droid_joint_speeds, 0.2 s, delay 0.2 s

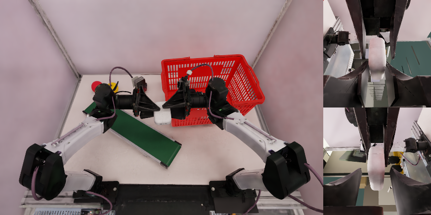R joints 26 77 54 23 -66 90, 214 -13 340, -3 100 -1, 0 -1 -100, 55. L joints -25 77 50 37 66 -99, 220 19 338, 1 -100 1, -1 1 100, 27. Camera -140 -8 872, 56 2 -83, 0 -100 -2

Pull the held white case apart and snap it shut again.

[0.00, -0.01, -0.01, 0.00, 0.00, 0.00, 0.38, 0.00, 0.00, 0.00, 0.00, 0.00, 0.00, 1.00]
